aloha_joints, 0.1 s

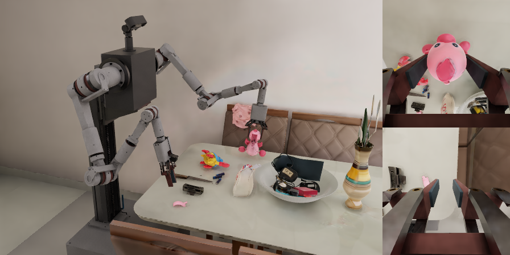R joints 119 -71 -85 -118 23 133 6, 389 -390 169, 24 -1 -97, 0 -100 1, 27. L joints -134 -94 109 -69 -15 117 -116, 615 302 150, -9 -2 -100, 99 6 -9, 64. Camera 944 -1678 926, -32 88 -34, 94 34 0
[-2.345, -1.646, 1.905, -1.207, -0.256, 2.041, -2.028, 0.81, 2.070, -1.240, -1.491, -2.062, 0.395, 2.313, 0.099, 0.35]

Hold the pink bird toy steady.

[-2.368, -1.636, 1.728, -1.233, -0.434, 2.134, -1.955, 0.28, 2.068, -1.236, -1.488, -2.059, 0.396, 2.308, 0.098, 0.34]
